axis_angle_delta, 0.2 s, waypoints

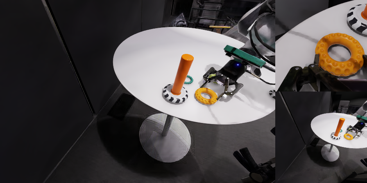R 514 80 14, -13 81 -57, 99 16 0, 75. Camera 294 519 431, 62 -29 -73, -42 -91 0

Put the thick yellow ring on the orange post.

position: -0.1 0.6 -0.4; rotation: -0.89 0.46 0.03 0.5; gripper: 3.4
